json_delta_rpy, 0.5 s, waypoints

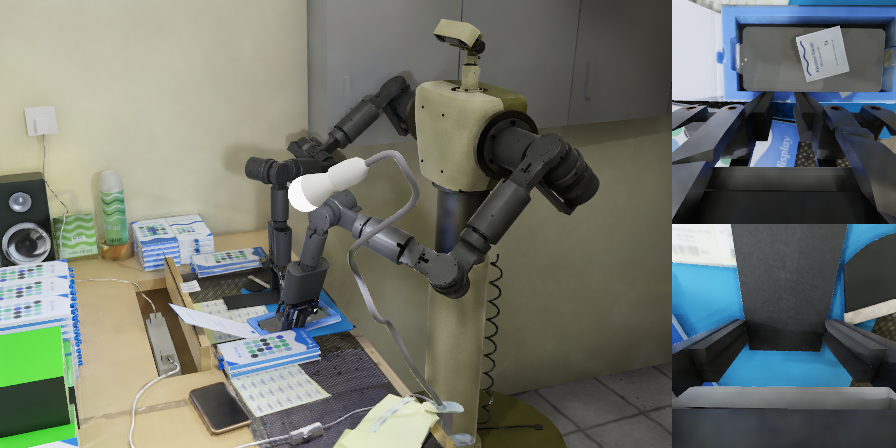R 475 -107 0, 2 0 -100, 3 -100 0, 75. L 506 114 26, 9 -37 -92, -98 -22 0, 22. Camera 944 1615 855, -32 -88 -34, -94 34 0

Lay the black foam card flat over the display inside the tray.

{"right": {"position": {"x": -1.6, "y": 0.6, "z": 18.1}, "rotation": {"roll": 0.1, "pitch": 0.3, "yaw": 0.1}, "grip": 0.91}, "left": {"position": {"x": -0.1, "y": 0.1, "z": 0.0}, "grip": 0.31}}
